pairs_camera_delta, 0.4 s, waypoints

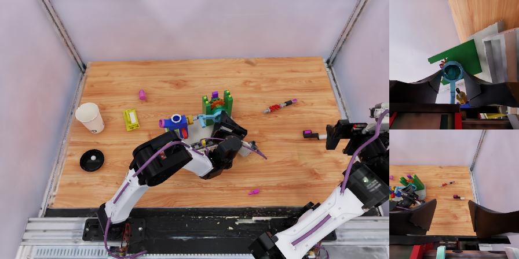R 407 -6 731, 1 -73 68, 100 -2 -4, 85. L 101 -38 1027, 20 -73 66, -33 58 75, 58. Camera 955, -4 -51 -86

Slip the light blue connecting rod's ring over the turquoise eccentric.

R: rotation rx=+0.0 ry=+0.0 rz=-0.1 grip=+1 | L: position x=-2 y=-10 z=+3 rotation rx=+0.1 ry=+0.3 rz=-0.1 grip=-41
